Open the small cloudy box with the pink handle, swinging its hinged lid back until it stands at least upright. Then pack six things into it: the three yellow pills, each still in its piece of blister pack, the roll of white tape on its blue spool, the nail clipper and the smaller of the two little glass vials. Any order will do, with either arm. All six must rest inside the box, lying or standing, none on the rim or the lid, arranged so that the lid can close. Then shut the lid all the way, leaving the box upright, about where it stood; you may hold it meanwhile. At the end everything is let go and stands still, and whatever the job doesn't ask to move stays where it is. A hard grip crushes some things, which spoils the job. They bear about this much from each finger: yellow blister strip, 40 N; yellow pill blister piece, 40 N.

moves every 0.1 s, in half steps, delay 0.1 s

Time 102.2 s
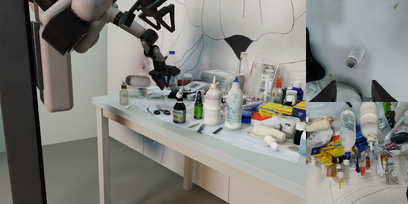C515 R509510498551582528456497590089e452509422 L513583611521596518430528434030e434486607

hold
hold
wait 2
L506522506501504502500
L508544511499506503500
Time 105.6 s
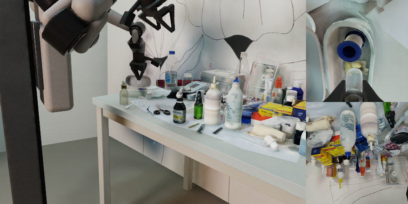C515 R509510498551582528456497590089e452509422 L480576634500597523478522405014e416483617

L446500531502478504500
L462500523502486504500
L474506514502490504500
L480510513501490502500
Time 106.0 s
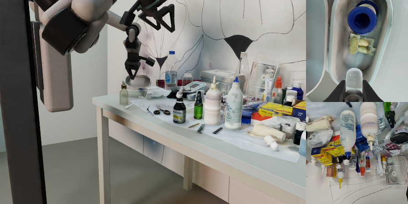C515 R509510498551582528456497590089e452509422 L473577638496597523488523403014e412483618

L476512515499490503500
L475512518501492502500
L481506515501492502500
L488506511500494500500
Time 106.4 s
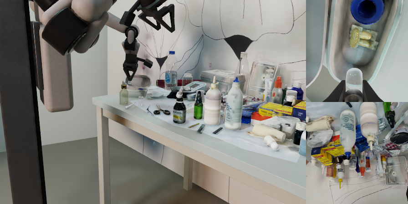C515 R509510498551582528456497590089e452509422 L469579640493597523492522403014e411484619

L490504510
L488506511502494499500
L488506511501494502500
L490506510
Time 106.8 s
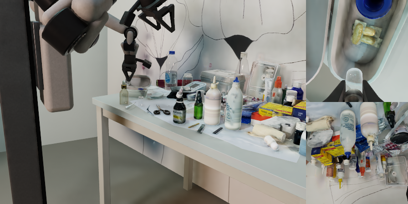C515 R509510498551582528456497590089e452509422 L467580641493597523495522403014e411484619

L495502507
hold
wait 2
L494524506500498500500
L489548513
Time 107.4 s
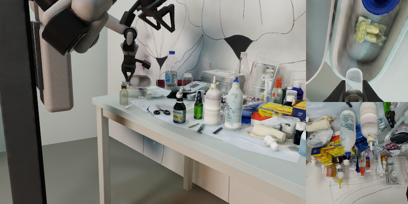C515 R509510498551582528456497590089e452509422 L466581643492597524496523403014e411486619

L486558512
L495554503
L500542496
L497532495
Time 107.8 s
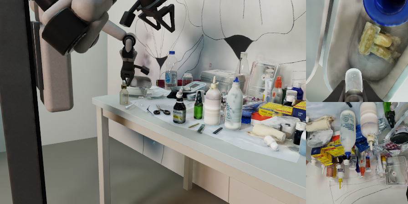C515 R509510498551582528456497590089e452509422 L464591645491597523497523403014e412490619

L502512499499500498514
L504502498499500498509
L503500496500500500505
hold
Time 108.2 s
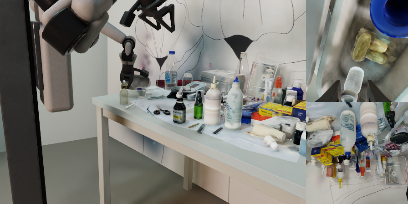C515 R509510498551582528456497590089e452509422 L464593646492597523497523403023e412491619

L503482494
L508464489
L521442468500508500500
L534426457502518499500
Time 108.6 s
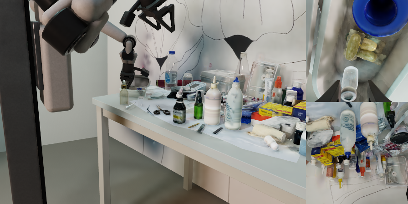C515 R509510498551582528456497590089e452509422 L466588641492597522495522402023e412489618

L540446444502524499500
L540468447502524499500
L534484450501524502500
L537488442501526502500
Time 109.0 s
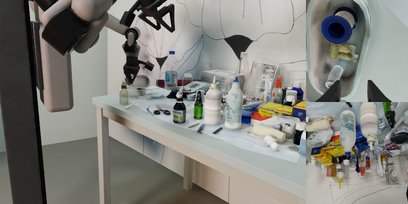C515 R509510498551582528456497590089e452509422 L473581631496597523480521404023e414485618

L544484438500528500500
L541486442500526500500
L537488442498526501500
L537490437498528501500
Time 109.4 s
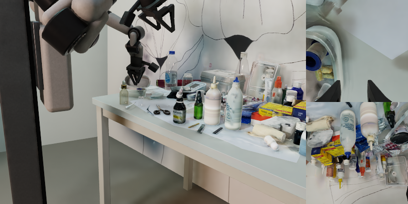C515 R509510498551582528456497590089e452509422 L479580621499597522465521409023e418485616

L531490440500524500500
L530492438500524500500
L527494436501528502500e531488481
L524494439501526502500
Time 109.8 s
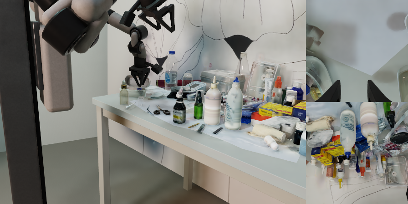C515 R509510498551582528456497590089e452509422 L485580607502598521448519417023e424485613

L527492436499526498500
L527494431499528498500
L519500433498526501500
L518500431497526499500
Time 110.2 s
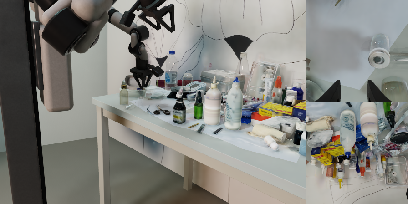C515 R509510498551582528456497590089e452509422 L489580594505598520434518427023e429484610

L517500430499526498500
L512502430499524498500
L511504428497526499500
L511506435500526500500
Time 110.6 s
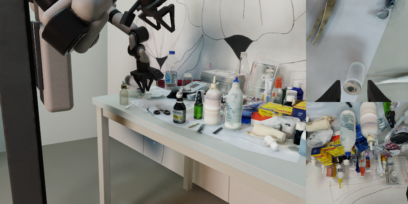C515 R509510498551582528456497590089e452509422 L491581581508598517423517439023e434485607

L510504438500524500500
L510498456499516498500
L508506468499512498500
L507514476500510500500
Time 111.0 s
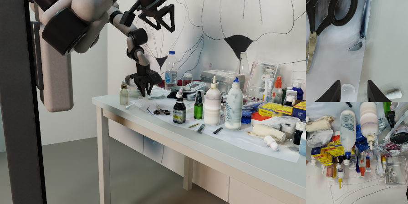C515 R509510498551582528456497590089e452509422 L492582572511598516416517448023e438486603

L505516472498512501500
L505514479500510500500
L500512484500506500500
L503510485
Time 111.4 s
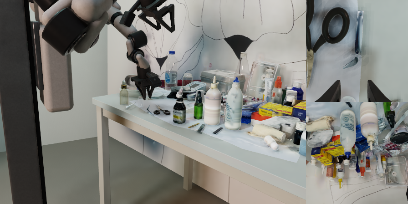C515 R509510498551582528456497590089e452509422 L493585568511598515413517453023e440487601

L502510487500504500500
L503508489500506500500
L502508487500506500500
L502508487
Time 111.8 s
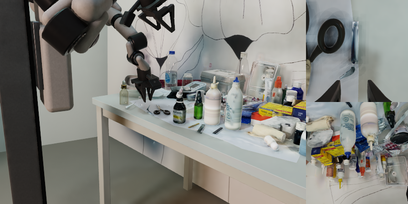C515 R509510498551582528456497590089e452509422 L494587566512598514412517455023e442488600

L502506492
L500504496
hold
hold
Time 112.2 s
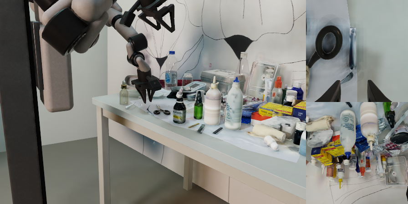C515 R509510498551582528456497590089e452509422 L494587565512598514412517456023e444489598

hold
L503512501507504510500
L507524501515504519500
L508526498514502517500
L512524496510502510500
L502528504506502506500
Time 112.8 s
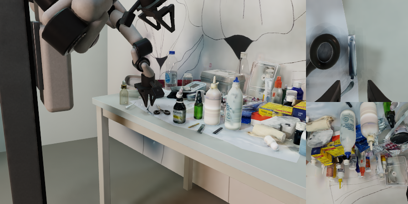C515 R509510498551582528456497590089e452509422 L496593565502598522410511459023e448491592

L497532506
L495526503
L498522501
L499514498
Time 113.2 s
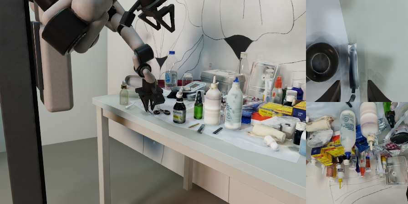C515 R509510498551582528456497590089e452509422 L495598567500597523410510459023e449494590

L500508500
L499506498
L499508498
L499506498500500500494
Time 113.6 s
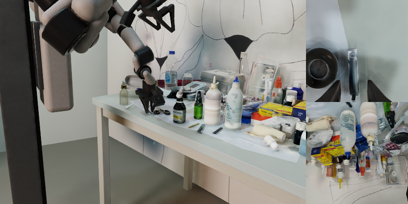C515 R509510498551582528456497590089e452509422 L495599567500597523410510459023e450495590

L499504498500500500494
L499504498500500500489
L500504500500500500490
L502504499499500498492
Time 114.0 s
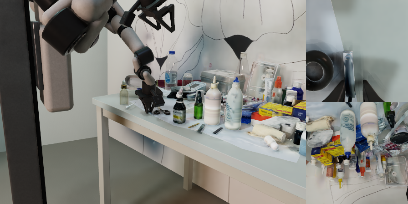C515 R509510498551582528456497590089e452509422 L495599566499597523410509458009e450495590

L503504501
L504490498
L504476495
L494448526504496498495
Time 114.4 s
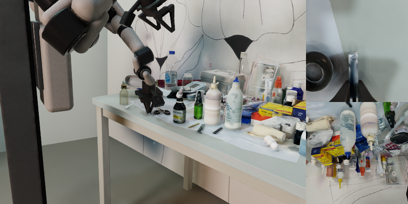C515 R509510498551582528456497590089e452509422 L495599565500598522409509459007e449493591

L485424565509490500495
L486432592512488498495
L486452587511488499504
L479464579507488501500
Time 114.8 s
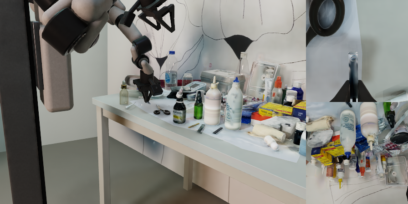C515 R509510498551582528456497590089e452509422 L492588575499597526411511455006e446486595

L484476550505492502500
L484478554505492502500
L479476559505492502500
L477470576507490501500
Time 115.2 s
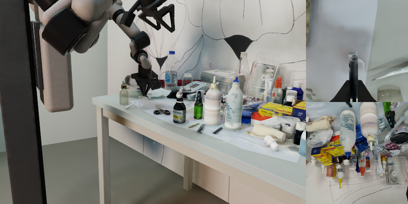C515 R509510498551582528456497590089e452509422 L488583587497595530414512451006e441480600

L485476553504492500500
L485480549503494501500
L481482558503492501500
L478478578507490501500
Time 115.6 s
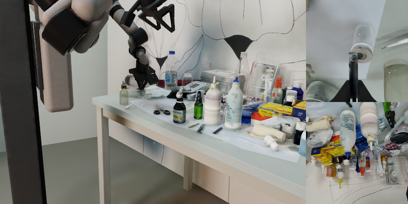C515 R509510498551582528456497590089e452509422 L484580598494595532416513447006e436475602

L486482555506492499500
L489486551504494500500
L484488563504492500500
L479484584509490500500
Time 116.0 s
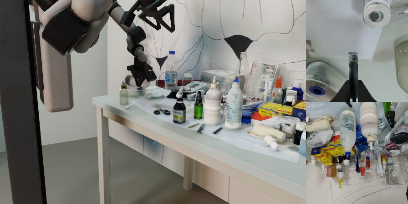C515 R509510498551582528456497590089e452509422 L482579607492594534418514444006e433473604

L485486560506492499500
L486490551504494498500
L483494561504492500500
L476494574507490501500
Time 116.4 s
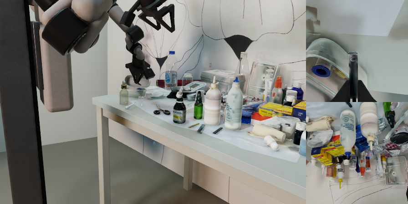C515 R509510498551582528456497590089e452509422 L478578620490592537421516440006e429471606

L484492559504492500500
L490500540502496499500
L492504536502496499500
L489508535
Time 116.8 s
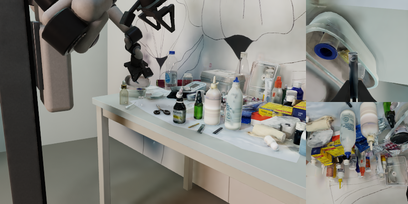C515 R509510498551582528456497590089e452509422 L476577629490591540424518438006e427471607

L487510530503496501500
L486512521
L490508519
L493504517
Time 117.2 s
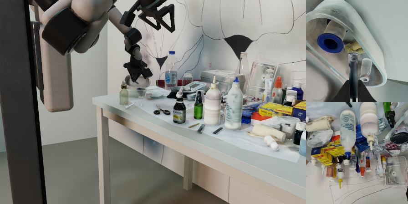C515 R509510498551582528456497590089e452509422 L474579634489591541424519437006e426472608

L492504515501496502500
L491506514
L493506513
L494504510
